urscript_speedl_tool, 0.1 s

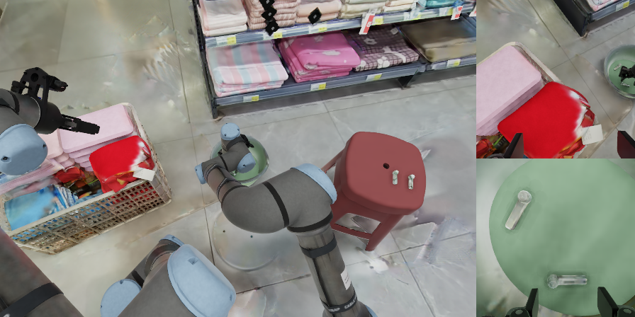R -31 1110 576, 0 100 0, 80 0 -61, 59. L -422 567 423, 14 88 46, 96 0 -28, 87. Camera 1171, 0 87 49, 100 0 0

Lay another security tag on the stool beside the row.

speedl(in_tool([0.002, 0.003, 0.000, 0.00, 0.00, 0.00]), a=5) # right
rq_move(83) # right
speedl(in_tool([0.000, 0.000, 0.000, 0.00, 0.00, 0.00]), a=5) # left
rq_move(1) # left
